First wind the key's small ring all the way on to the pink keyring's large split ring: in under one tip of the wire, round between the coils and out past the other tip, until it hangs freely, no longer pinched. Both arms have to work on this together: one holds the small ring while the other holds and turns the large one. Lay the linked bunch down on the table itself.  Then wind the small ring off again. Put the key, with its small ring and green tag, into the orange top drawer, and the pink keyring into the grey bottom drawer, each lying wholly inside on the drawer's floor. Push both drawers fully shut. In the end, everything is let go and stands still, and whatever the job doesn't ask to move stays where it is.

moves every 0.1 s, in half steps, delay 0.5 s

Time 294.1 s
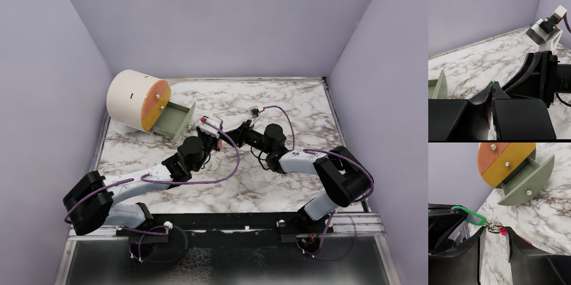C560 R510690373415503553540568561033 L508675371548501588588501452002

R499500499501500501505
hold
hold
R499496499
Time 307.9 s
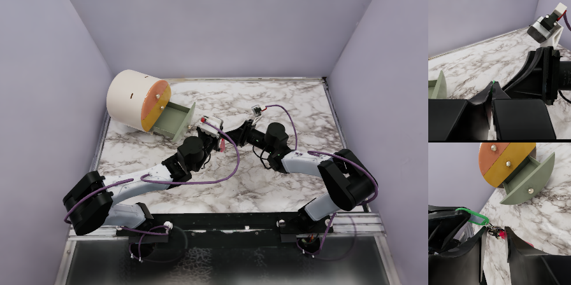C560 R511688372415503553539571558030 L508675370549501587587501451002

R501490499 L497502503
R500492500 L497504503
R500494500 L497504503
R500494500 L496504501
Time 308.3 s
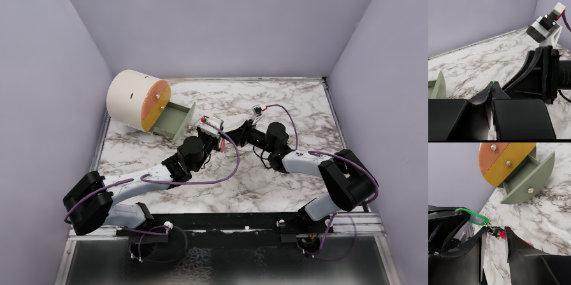C560 R512688372415504552539572558030 L508675370550501587587501450002

R500496500 L497504503
R500496500 L497504503
L497504503
R500496500 L497504503
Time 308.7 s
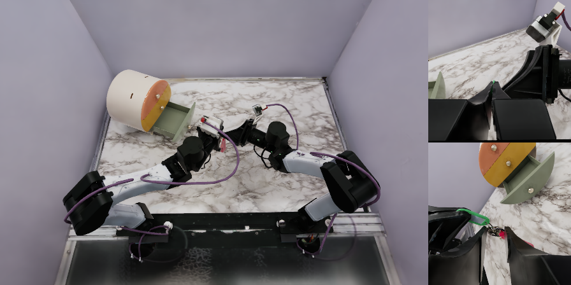C560 R512687372415504552539572558030 L509674370550500587587500450002

L497504503
R500496500 L497504503
L497504503
L497504503
L499504501
R499496499513498493490 L499504501
R497494497526496487490 L499504501
R497494497536496480490 L499504501
R496494496543496476490 L499504501
R494494494545496474490 L496504501
R494494494546496473490 L496504501
R494494494546496473490 L499504501
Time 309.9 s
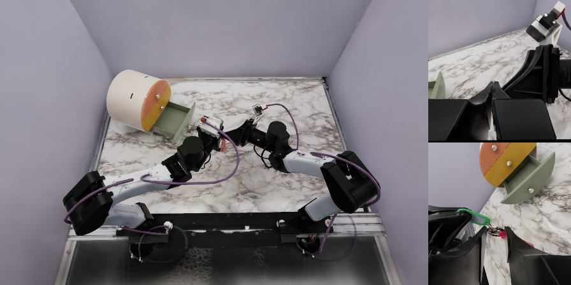C560 R512687372415504552539570560030 L509674370550500587587500450002

R493494493546496473490 L496504501
R492494491547494472490 L497504503
R492494491547494472490 L499504501
R493494490549494473490 L499504501
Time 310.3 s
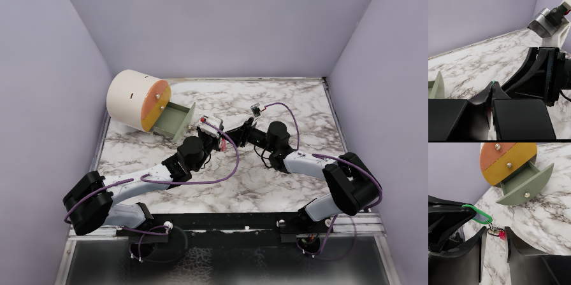C560 R512686371414503551544554572030 L509674370550500587587499450002

R492496488547494474490 L497502500
R492496488534496481490 L499502501
R493498490523496486490 L499502501
R495498491513498493490 L499502501
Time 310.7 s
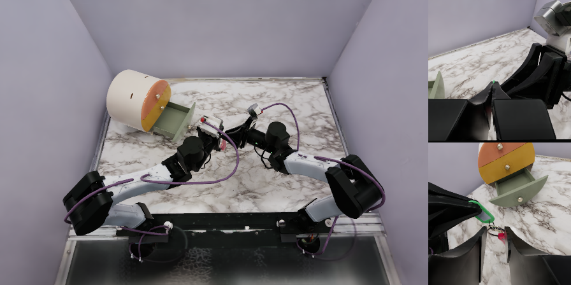C560 R512686371413504550548533581030 L509674370550500587587499450002

R495498491509496495490 L499502501
R493498490506496497490
R493498490504496499490
R495498491
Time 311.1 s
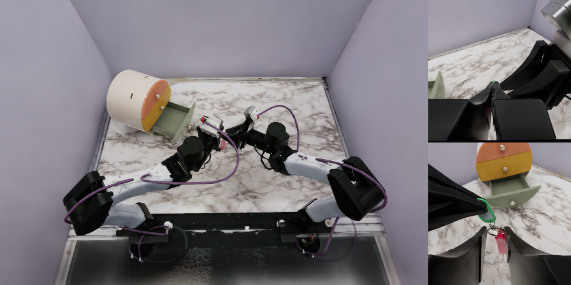C560 R511686371413503549549514586030 L509674370550500587587500450002

R496498493
R497496494
R497498494
R497498494
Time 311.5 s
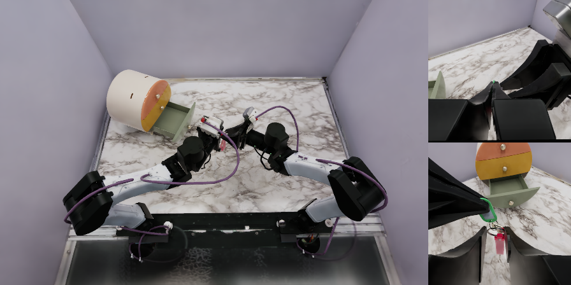C560 R511686371413504549549511586030 L509675370550501587587500450002

R497500494
R497500494
R497500494
R497500494
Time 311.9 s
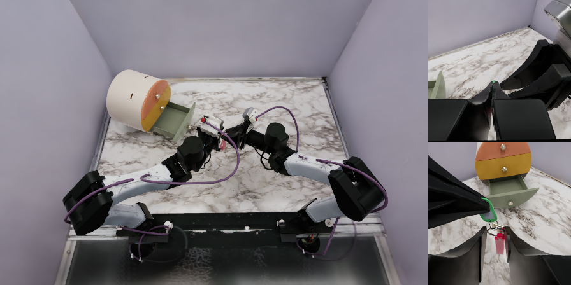C560 R511685371413504549549509586030 L509674370550501587587500450002

R497500494
R497500494
R499500496
R499500496
R499500496
R499500496
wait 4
R497498497513498493490
R497498494526498487490
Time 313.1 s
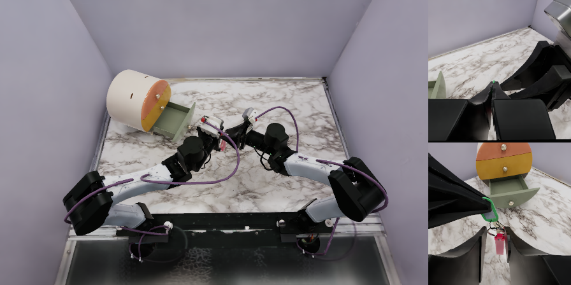C560 R511686371413504549549510587030 L509674370550501587587500450002

R496498493539498480490
R496498493546498476490
R493498493547496474490
R493498493549496473490
R493498493537496481490
R493498493526496487490
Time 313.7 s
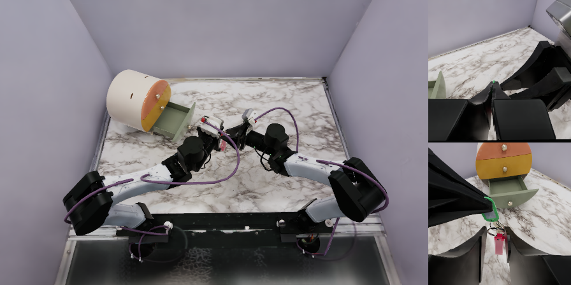C560 R511686370413503549549501587030 L509674370550501587587500450002

R493498493514496492490
R493498493509496495490
R493498493506496497490
R493498493
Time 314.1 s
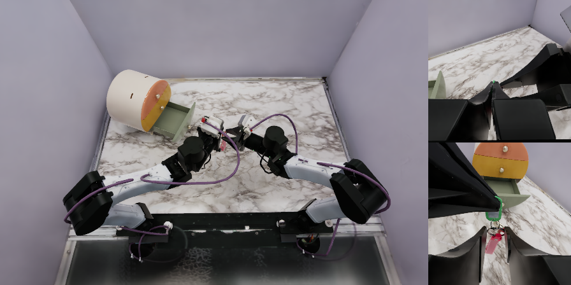C560 R511686370413503549547478585030 L509675370550501587587501450002

R494498494
R494498494
R494498494
R494498494
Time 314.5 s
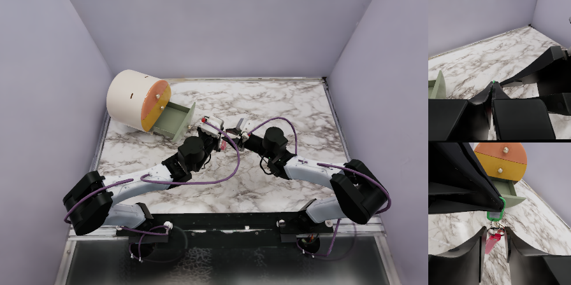C560 R511686370413503549546472584030 L509675370550502587587501450002

R494498494
R494498494
R494498494
R494498494
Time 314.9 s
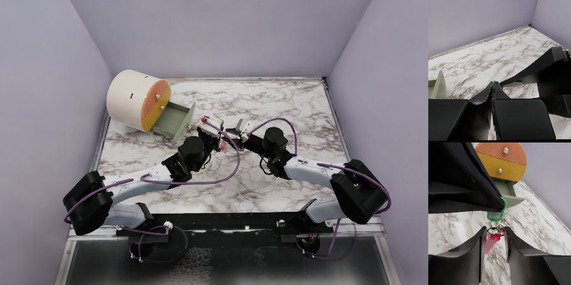C560 R511686370413503549546471584030 L508675370549502587587501451002

R494498494
R494498494
R496498493510494496490
R495500491520492489490
R493500490530490485490
R492500488536490483490
R493502487539488480490
R492502486542486480490 L500496500
R492502486542486480490 L501494501
R491504484542484480490 L501494501
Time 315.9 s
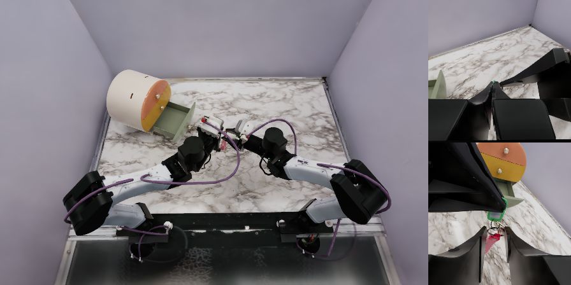C560 R511686370413503548544464582030 L508675370549502587587501451002

R492504486530486485490 L500492503
R493506487519488491490 L501492501
R496512490507492493490 L503486500504502493498
R496516490502492496490 L503486500504502493498
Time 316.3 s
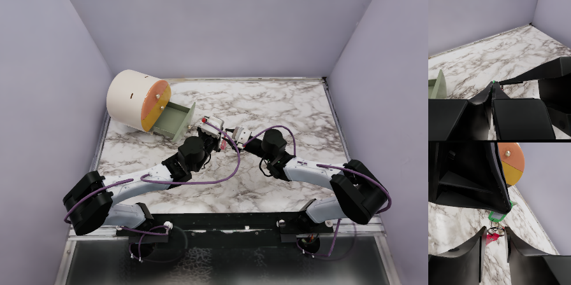C560 R511685369412503547538445575030 L508675370549502587587501451002

R496516493499492496490 L501486501504502493498
R496516493497492497490 L503486500504502493498
R496516493497494497490 L501486501504502493498
R496516493497494497490 L501486501504502493498
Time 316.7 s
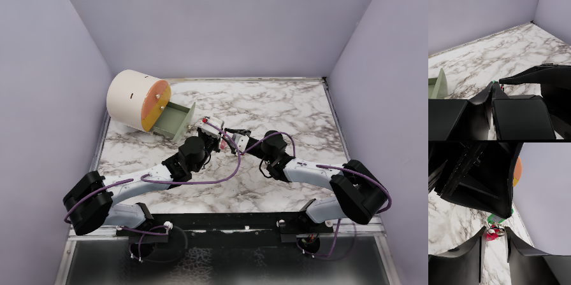C560 R510684369410501544533434567030 L508676370549504587587502451002

R496516493497494497490 L501486501504502493498
R496516493496494498490 L501486501504502493498
R496516493496494498490 L501486501504502493498
R496516493496494498490 L501486501504502493498
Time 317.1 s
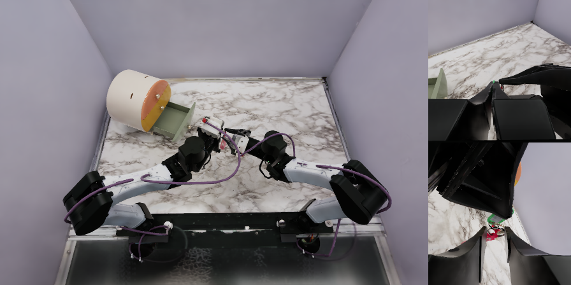C560 R510684368410501544532433567030 L508676370549504587587502451002

R496516493496494498490 L501488501504502493498
R496516493496494498490 L503488500504516493498
R496516493496494498490 L503488500504528493498
R496516493494494497490 L503488500504542493498
R496518493494494497490 L503486497504548493498
R496518493494494497490 L502488496503552494498
R496518493494494497490 L502488493503552494498
R496518493494494497490 L502488493504538496498
R496520493494494497490 L502490493504524496498
R496520493494494497490 L502490493504512496498
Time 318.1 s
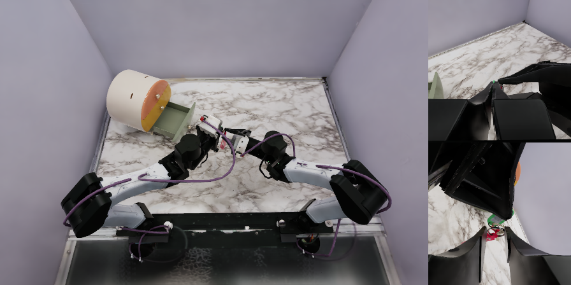C560 R510684369410500544532432566030 L508676370560504580580501440002

R497520494494494497490 L500490494506508497498
R499520496493496496490 L499488496507506496498
R499518496494496497490 L500486497507506496498
R499516499494496497490 L499486499507504496498
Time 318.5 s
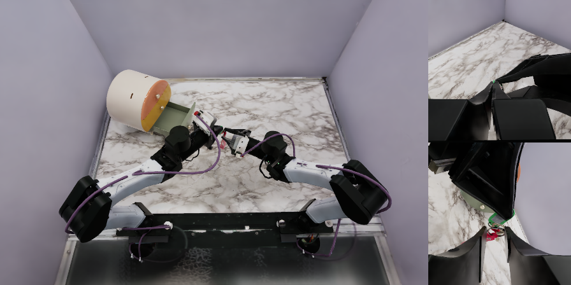C560 R510683368410500544532432566030 L508676371574504567567499426002

R499516499494498497490 L500484500507502496498
R500514500494498497490 L499484501507502496498
R499514501 L499484501507500496498
R499514501 L499484501507500496498
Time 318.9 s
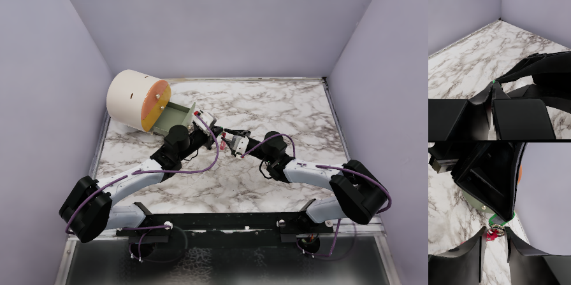C560 R510684368410500543531432567030 L508677370576504565565499424002

R499514501 L499484501504500496498
R500510500 L500482503504500496498
R501508501 L501480501504500496498
R501508501 L501480501504500496498
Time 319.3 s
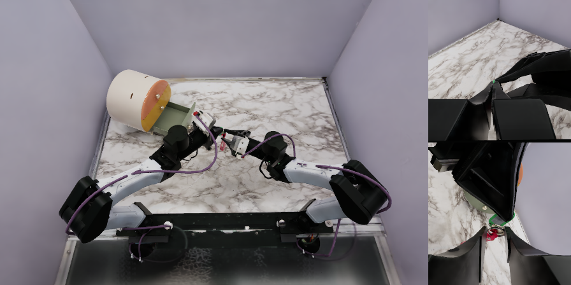C560 R510684367409501542530432567030 L508677370577504564564499423002

R501508501 L501482501504498496498
R501508501 L501482501504498496498
R500506500 L501484501
R500506500 L501484501
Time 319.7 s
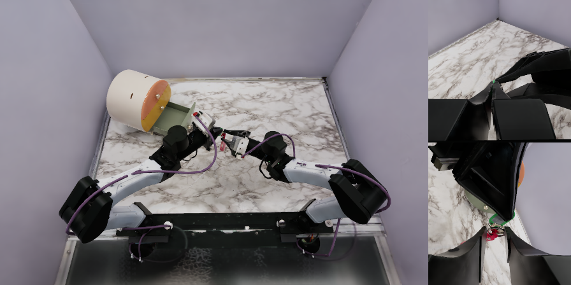C560 R510685367409501541530433568030 L508677370577504564564499423002

R500506500 L501484501
R500506500 L501486501
R500506500 L503486503
R500506500 L503488503
R500504500 L503488503
L501488501
L501490501
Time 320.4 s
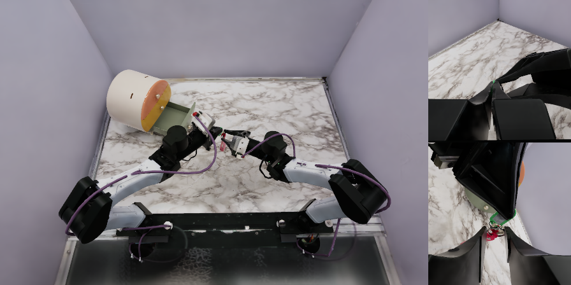C560 R510685367409501541530433568030 L508677370576503564564500424002

L503488503
L503488503
L501490501
L501490501
L501490501
L501490501
L501490501
R501504504 L501490501502508496498
R503506506 L501490501502516496498
R503508509 L503490500502524496498
R503512509 L504494499501530499498
R503514509 L506500497500534500498
R505514511 L507500496499534501498
R505514511 L507496496500536500498
R507514510 L506494494500536500498
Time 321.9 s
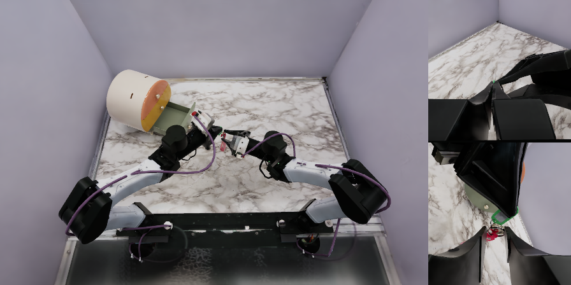C560 R510685368409502541530433568030 L508675370578501562562500422002

R508514509 L507494493500530500498
R510512507 L509492492501522499498
R510512507 L509492492501516499498
R510512507 L509492492501514499498
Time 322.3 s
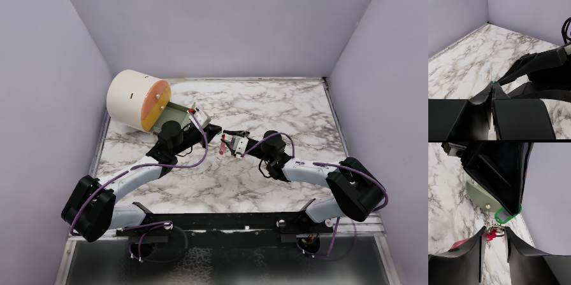C560 R509687368408503540528434569030 L507676370585502553553499415002

R510514507 L509494492500512500498
R510514507 L509496492500512500498
R510514507 L509496492500510500498
R508516506 L506500492500510500498
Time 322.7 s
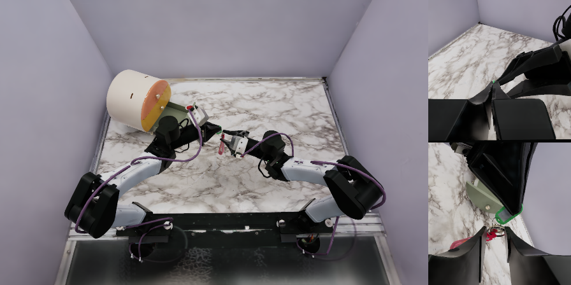C560 R509687368408502539528433569030 L507676371589501546546499411002

R507514504 L506500492500508500498
R507510504 L504500493
R506506506 L503498494
R506502506
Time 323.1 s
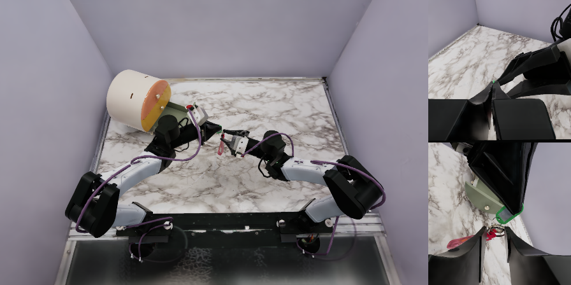C560 R509687369408501540529433569030 L507675371590501544544499410002

R504502504
R504502504
R504502504
R506502506
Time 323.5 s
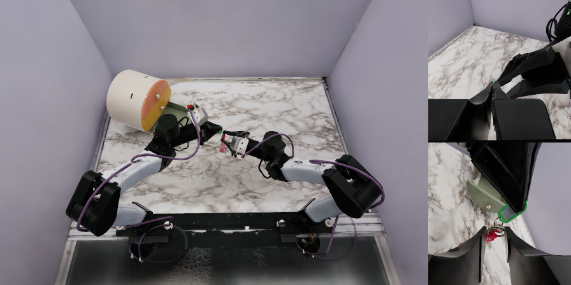C560 R509688368408502539528434569030 L508675370591501541541499409002

R506502506
R504502504
R503502503
R503502503
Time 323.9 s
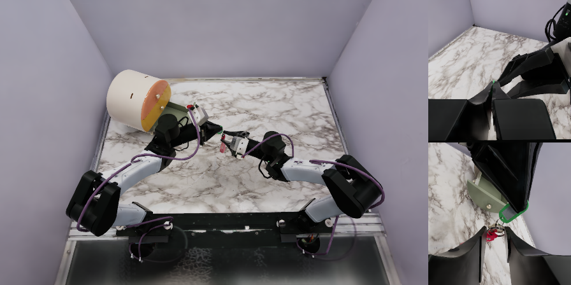C560 R509688368408502539528434569030 L508675370591501541541499409002

R503502503
R503500503
R503500503
hold
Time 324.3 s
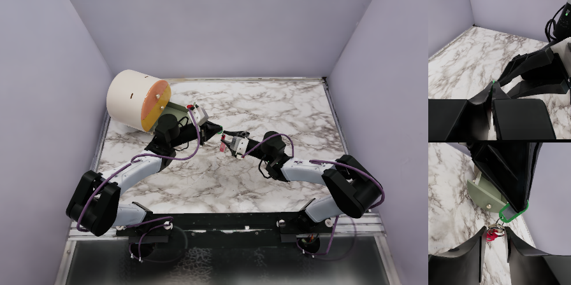C560 R509688368408502539528434569030 L508675370591501541541499409002

hold
R497500497506500497490
R496502493511500495490
R495502491517500492490
R495502491520500492490
R493502487521500491490
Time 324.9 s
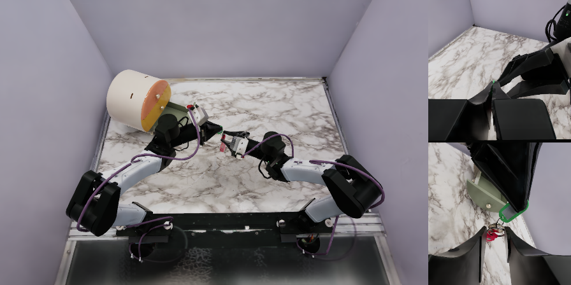C560 R509688368408502540529434569030 L508675370591501541541499409002

R491502484521498491490
R489502483521496491490
R486502480520494489490
R486502480516492493490
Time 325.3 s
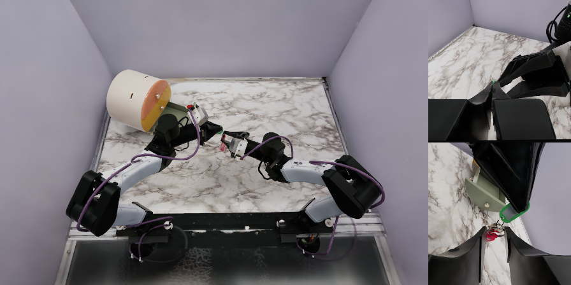C560 R509688368409502542528429565030 L508675370591501541541499409002

R488502481510492496490
R488500481506490497490
R486500483501490499490
R486502483501490499490
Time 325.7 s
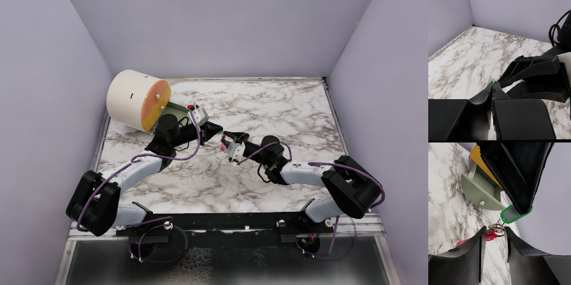C560 R509689368410502545527422557030 L508675370591501541541499409002

R486502483500490500490
R486500483500490500490
R486500483500490500490
R488500484500490500490
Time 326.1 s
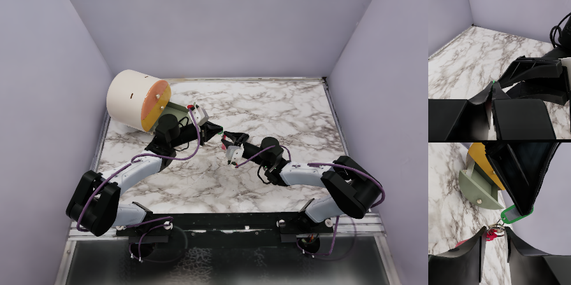C560 R509689368411502545526419553030 L508675369591501540540499409002

R488500484500490500490
R489500486500490500490
R490498487500490500490 L498498504
R490498487500490500490 L498498504
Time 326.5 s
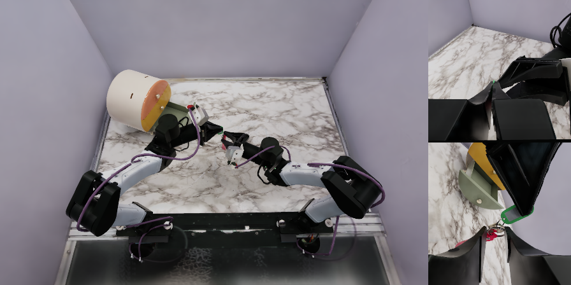C560 R509689367411503545525419553030 L508675369592501540540498408002

R492498488500492500490 L498498504
R492498488501492501490 L498498504
R490496490501492501490 L498498504
R492496491501492501490 L498498504
R490496490501492501490 L498498504
R492496491501492501490 L498498504
R492496491501492501490 L498498504
R492496491501494501490 L498498504
R492496491501492501490 L498498504
R492496491501494501490 L498498504
R496494496 L500498503
R497494497
R497494497 L500498503
R497494497 L500498503
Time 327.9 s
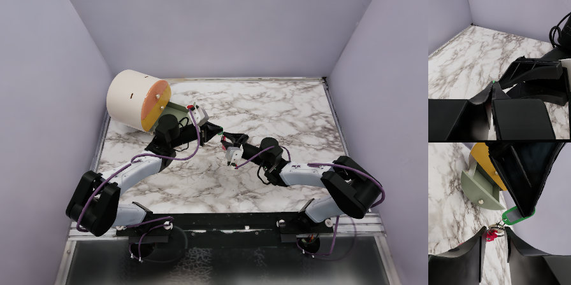C560 R509689366410503543523419554030 L508675369592501540540498409002

R497494497
R497496497
R497496497
R497496497
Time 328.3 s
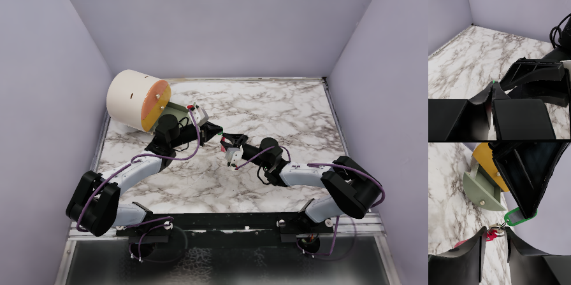C560 R508689366410503543523419554030 L508675369592501540540498409002

R497496497
R497496497
R497494503497498503490
R496494507494498506490
R494494511490498507490
R494494514486498508490
R494494514487498507490
R495494513489500505490
R497494511493500504490
R497494511494500503490
R497494511494500503490
R497494511494502503490
R497494511
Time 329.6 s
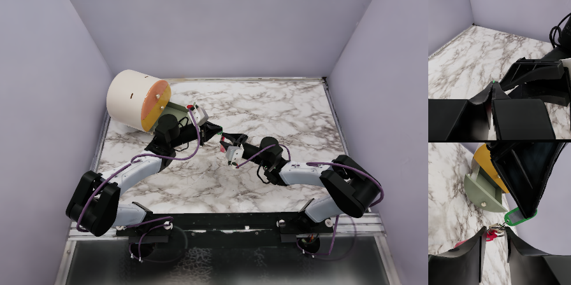C560 R508689366409502541524422557030 L508675370591501541541498409002

R498494507 L503498497
R500494506 L503498494
R501496504 L504500493
R501496504 L504500493
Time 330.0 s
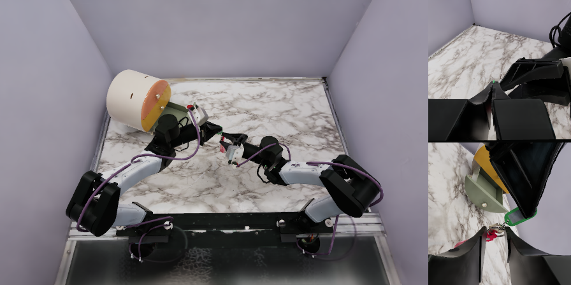C560 R508689367409502541524423559030 L508675370591501542542499409002

R501496504 L504500493
R501496504 L504500493
R501496504 L504500493
R501496504 L504500493
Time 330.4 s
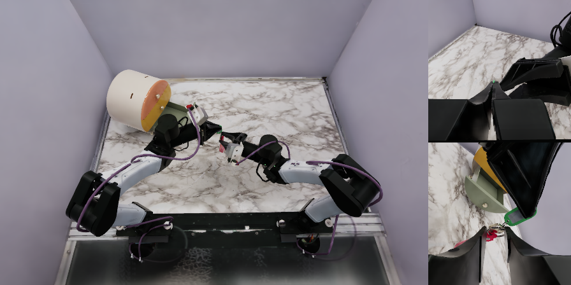C560 R507689367409503541525424560030 L507675371590501543543499410002

R500496503 L503500494
R501498504 L503500494
R501496504 L503500494
R501498501 L503500494
R501498501 L503500494
R501498501504502507490 L503500494
R501500501508502514490 L503500494
R500500500511502520490 L503500494
R504500496511502523490 L506502492
R507500493508502517514 L506502494
R510498493504502513500 L504502496
R511498495501502507500 L504502496
R521492510504510507491 L503508494494502503498
R524496516503514506490 L503510497494500503498
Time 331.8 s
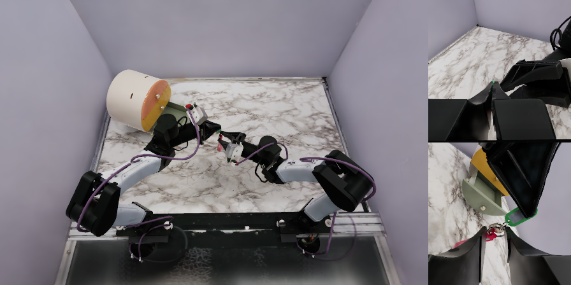C560 R506689368409496541529423557030 L507675371590500544544500410002

R524498516501514504492 L501510499494500503498
R522500515500512503500 L500508500494498503498
R518500516500512503500 L499508501494498503498
R514498515501510501500 L497508503
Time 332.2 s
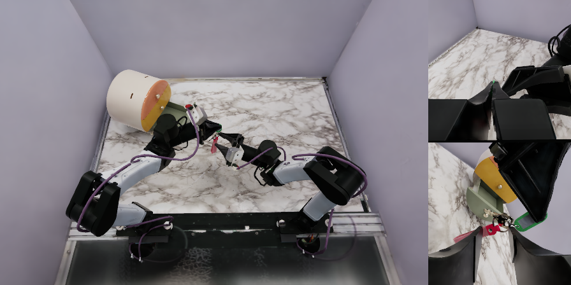C560 R504689365407492536529424558041 L507674371591499542542501409002

R510498513501508501500 L497508503
R508498512500506500500 L496508501
R507498510 L496510501
R504496507 L497510500
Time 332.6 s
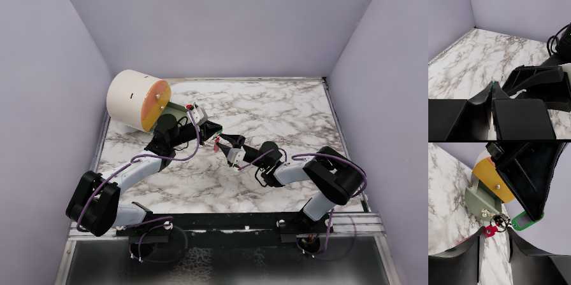C560 R506689365408491537531424557034 L508674370591500541541501409002

R503496506500504500509 L497508500
R501496504500502500509 L499506499
R500496503500502500507 L499506499
L500504497
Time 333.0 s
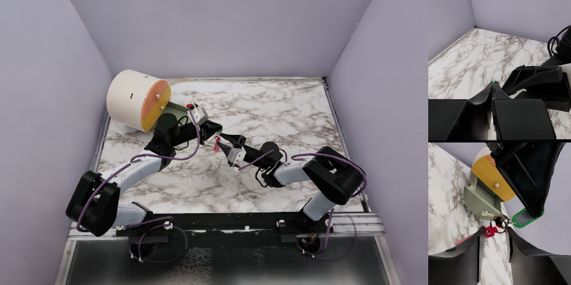C560 R506690366408490539532424557034 L508674370591500542542501409002

R499496501 L500504497
R500494500
R503494497
R506494497500498503500
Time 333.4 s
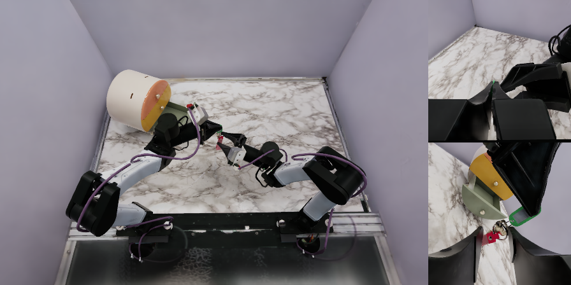C560 R507690366409491540532424557042 L508674371591501542542500409002

R511492495490498507500
R516492493481496512500
R516492493468494516500
R512496492458490520500
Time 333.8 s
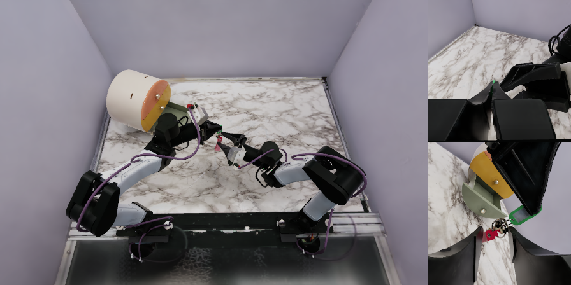C560 R507690366409491540532425557042 L508675371591501542542500409002

R506500492450488523500
R502500490446486524500
R499500493444486525500
R497494494444486525500
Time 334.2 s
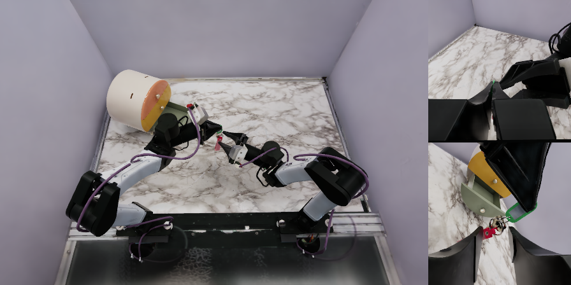C560 R509689367410490542536429561042 L508675371591501542542500409002

R494490497446486527500
R493484498447486528500
R493480498448486530500
R493482498448484530500
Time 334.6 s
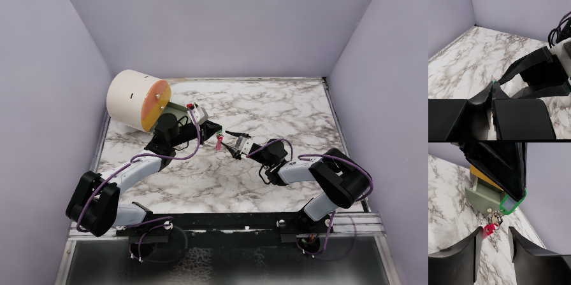C560 R511690368410491543542450576042 L508674371591501542542500409002

R493486498447484528500
R492490500447484528500
R492494500446484527500
R492500500446486527500
